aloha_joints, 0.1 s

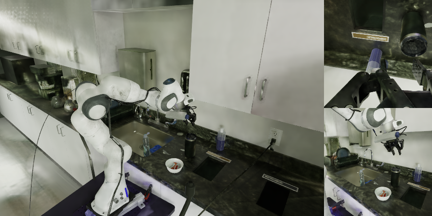R joints -3 -32 -24 -145 -17 144 -14, 445 -239 459, 45 -19 -87, 9 98 -17, 44. Camera -609 -746 1048, 76 52 -38, 57 -82 0
[-0.059, -0.553, -0.426, -2.538, -0.302, 2.519, -0.250, 0.51]

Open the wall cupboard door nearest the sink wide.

[0.039, -0.716, -0.554, -2.417, -0.359, 2.553, -0.266, 0.51]
